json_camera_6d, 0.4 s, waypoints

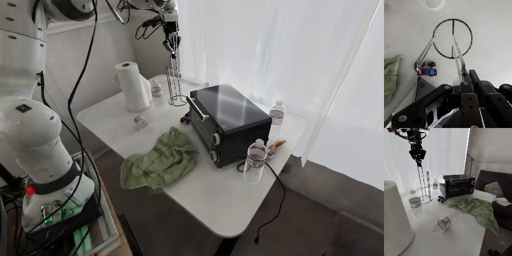R -94 -380 983, 7 78 62, 51 -56 65, 6. Camera 635, -7 -78 -62
{"arm": {"position": [-0.094, -0.380, 0.983], "rotation": [-0.855, -0.279, 0.438, 0.515, -0.561, 0.648], "gripper": 0.006}}

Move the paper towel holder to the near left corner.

{"arm": {"position": [-0.101, -0.390, 0.907], "rotation": [-0.857, -0.275, 0.435, 0.511, -0.559, 0.653], "gripper": 0.000}}
